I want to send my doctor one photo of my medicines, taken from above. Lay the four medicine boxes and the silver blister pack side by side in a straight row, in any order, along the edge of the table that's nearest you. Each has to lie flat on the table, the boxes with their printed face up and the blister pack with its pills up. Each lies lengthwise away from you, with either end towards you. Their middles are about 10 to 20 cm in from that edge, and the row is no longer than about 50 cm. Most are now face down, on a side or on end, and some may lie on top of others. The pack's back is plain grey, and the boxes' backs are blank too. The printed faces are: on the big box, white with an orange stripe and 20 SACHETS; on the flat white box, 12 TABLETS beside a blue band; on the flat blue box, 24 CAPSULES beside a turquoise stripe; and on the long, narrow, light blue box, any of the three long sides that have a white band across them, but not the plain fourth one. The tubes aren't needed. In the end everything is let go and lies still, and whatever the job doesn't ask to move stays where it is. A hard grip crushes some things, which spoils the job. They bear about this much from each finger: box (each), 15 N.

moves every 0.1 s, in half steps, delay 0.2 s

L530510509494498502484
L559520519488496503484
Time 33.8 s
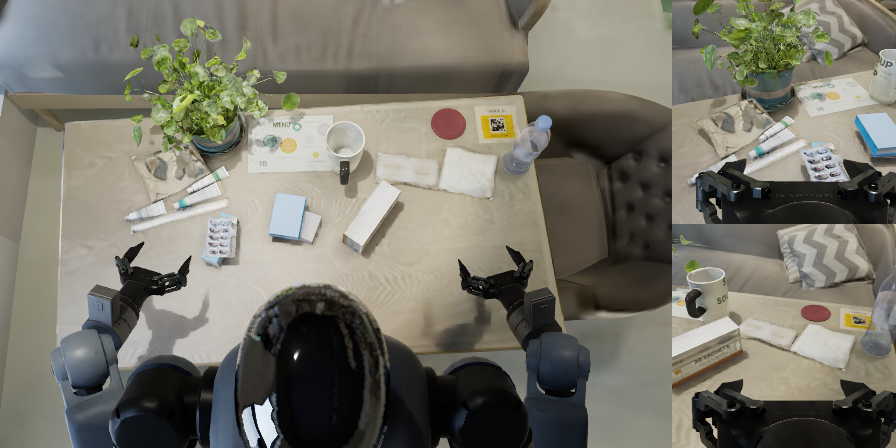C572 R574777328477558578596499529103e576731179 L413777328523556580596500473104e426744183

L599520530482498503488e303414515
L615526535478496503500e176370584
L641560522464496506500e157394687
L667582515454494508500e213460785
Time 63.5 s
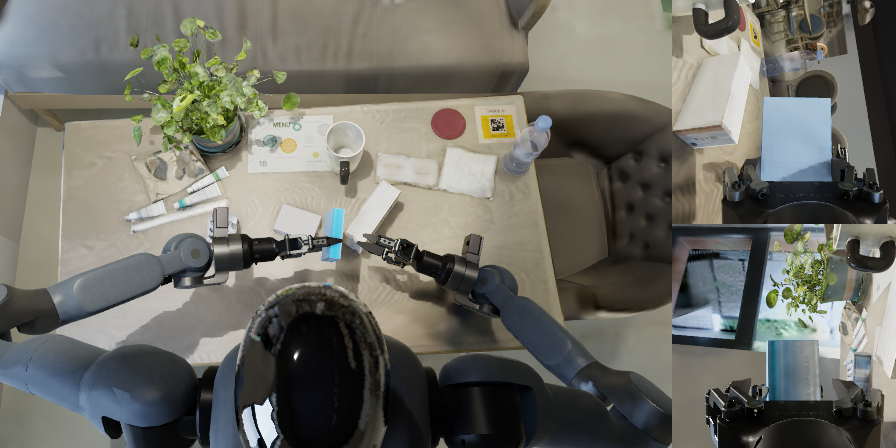C572 R510771331406487531490599511088e622733243 L503772328597515517517402487071e362714272

L502500498498500492500e506520494
hold
hold
hold
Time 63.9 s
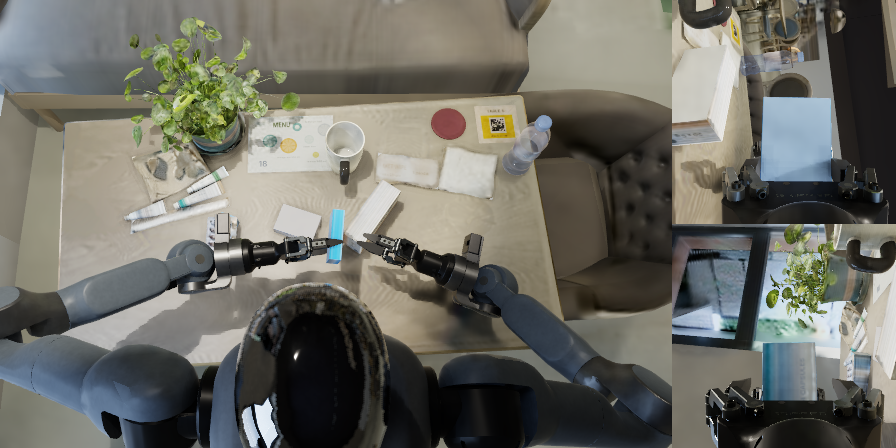C572 R509771331406487531490599511088e623731245 L503771328598508517510401489071e364718272

hold
hold
hold
hold
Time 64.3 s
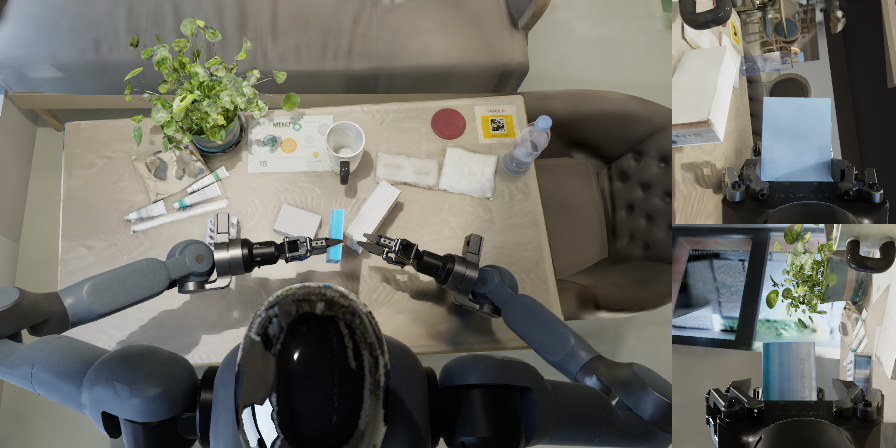C572 R510771331406487531490599511088e623731246 L503771328598508517510401488071e364718272

R472496509502498500495
R441490517504496500495
R439486517502498500494
R451488514500500500494
R466492508500500502494e493510522
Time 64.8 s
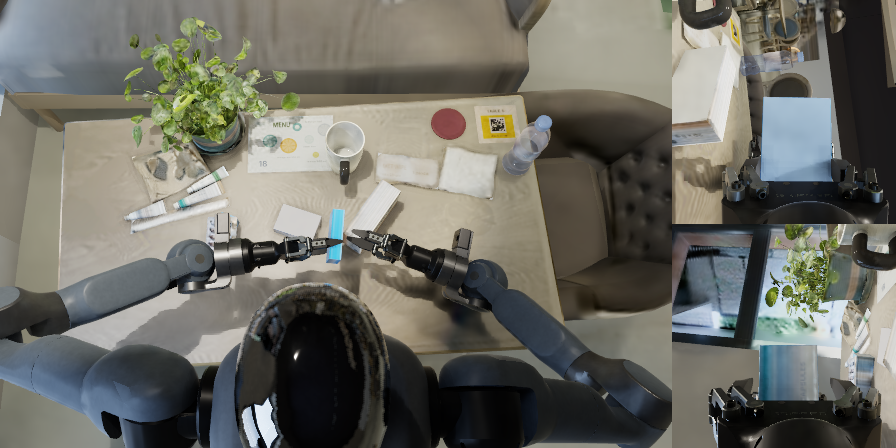C572 R501770334405488530491599512083e621735248 L503771328598508517510401488071e364718272

R474492505502498502495e497504524
R486498501500498500494
R496500502500500500494
R498502498500500500494
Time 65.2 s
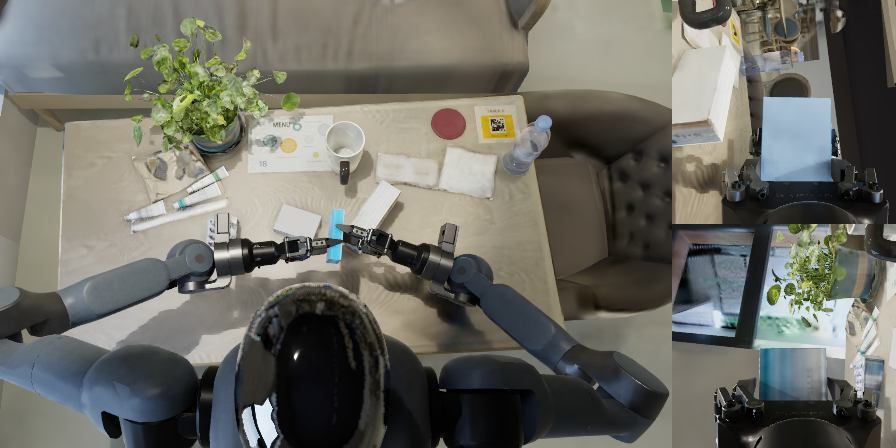C572 R496769336405487529490599512075e619737251 L503771328598508517510401488071e364718272

R498500498500500500494
R498500498500500500494
R498500498500500500494
R498498498500500500494
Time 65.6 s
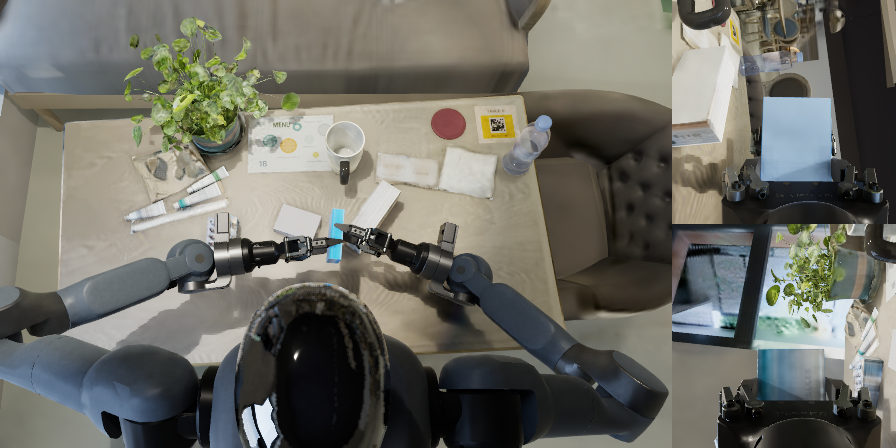C572 R496769336405487529490599512069e619738251 L503771328598507517509401488071e364718272

R498498498500500500495
R498498498500500500494
R498500498500498500495
R498500498500498500495
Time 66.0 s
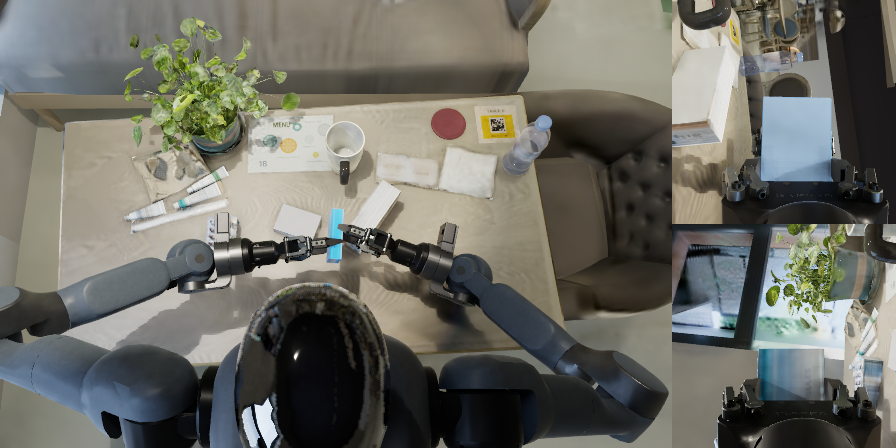C572 R496769336405487530491599512065e619738251 L503771328598507517509401488071e364718272

R498498500500500500507
hold
hold
hold
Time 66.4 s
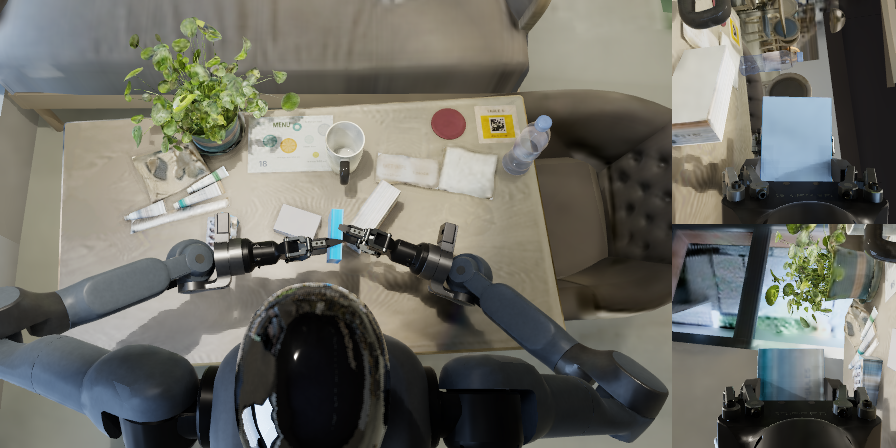C572 R496769336405488529491599512065e619738251 L503771328598507517509401488071e364718272

hold
L500500502500500500526
L500500502500500500526
L500500502500500500519
R504506502 L500498500500500500505
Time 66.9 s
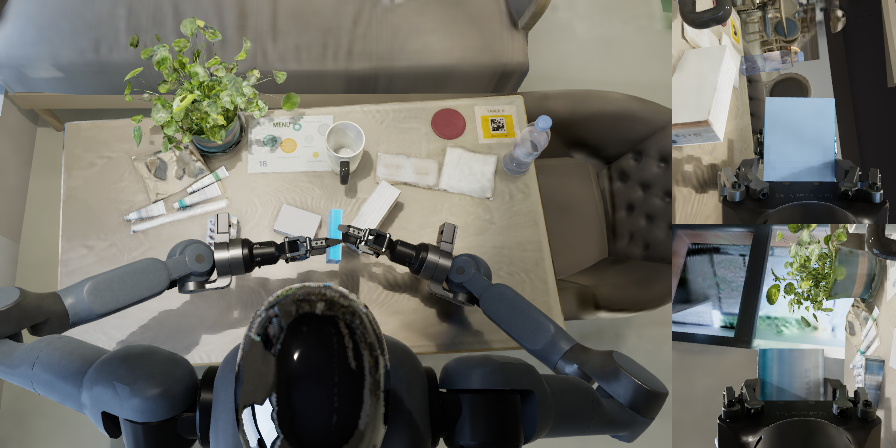C572 R495768335405487529490599512065e619738251 L503771328598508517510401489092e364718272

R504506502
R504504502
hold
R504514496499500486500 L468496495
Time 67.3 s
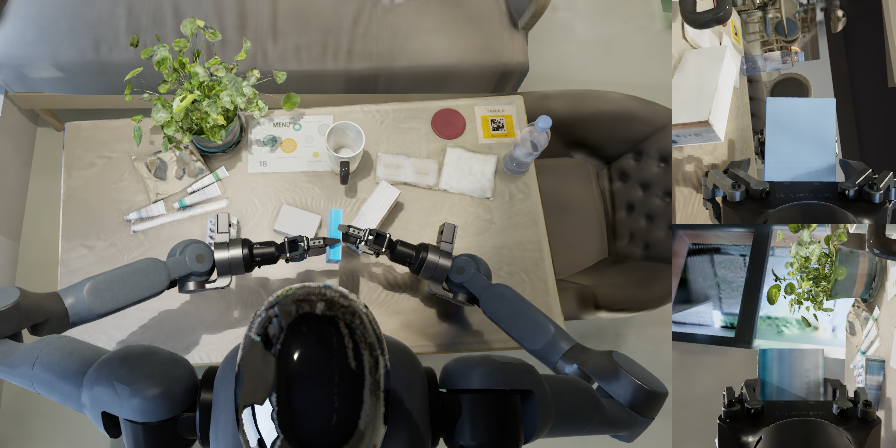C572 R496768336405487529490599512065e620737251 L503771328598508517510401488096e363717271

R504526490497500472500 L434494491
R505526484500498462500 L414512500497500520495
R503528480498498454500 L410526508494500538495
R503528480498498452500 L419518516496500546495
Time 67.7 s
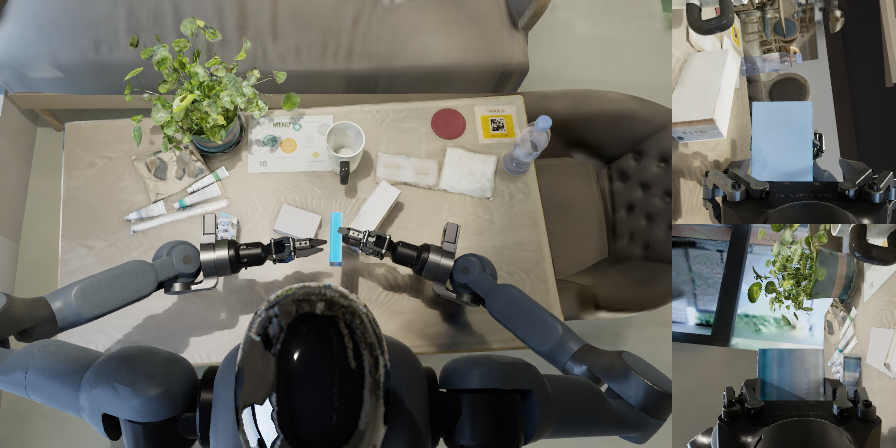C572 R497775334405506529509599510065e623731251 L492773327598514516516402490095e360711267

R501522476498496454500 L431520517494500548500
R501524480498496452500 L437516517496502546500
R501524480500498452500 L433518517496502546500
R501524480500498454500 L431518519494502548500
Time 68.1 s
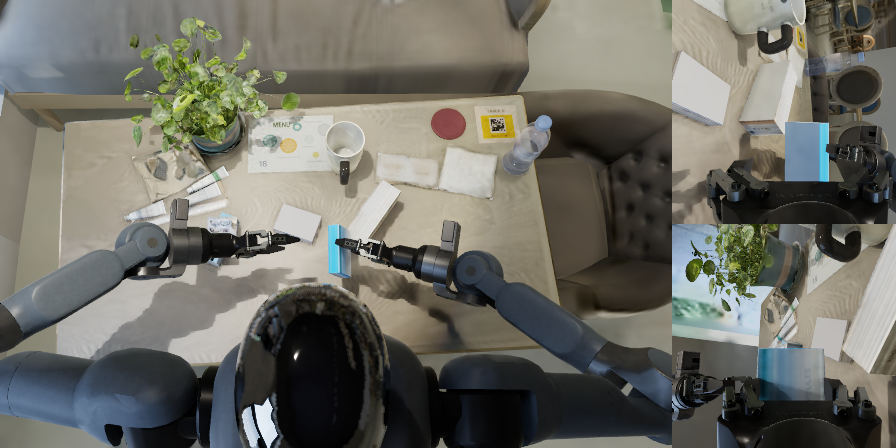C572 R499785330414543528546589507065e627723252 L475779330587548514549413495091e357700260

R499526478498496454500 L433520519494502548500
R497524480498496452500 L433520521496502548500
R497524480498496454500 L435522519496502548500
R497524480498496454500 L435522519496502548500
